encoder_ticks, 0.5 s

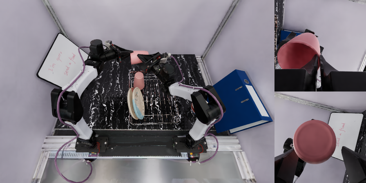R joints 28 102 58 55 -10 82, 428 3 301, 76 62 20, 27 -1 -96, 86. L joints -13 100 84 7 44 -94, 441 59 347, 53 -84 -12, 21 -1 98, 4. Camera -120 11 854, 51 1 -86, 0 -100 -1
2368,3212,2708,2679,1930,2982,86,1899,3186,2998,2125,2554,983,4

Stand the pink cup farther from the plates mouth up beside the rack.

2349,3165,2645,2697,1928,2974,86,1947,3158,2978,2073,2603,1050,0
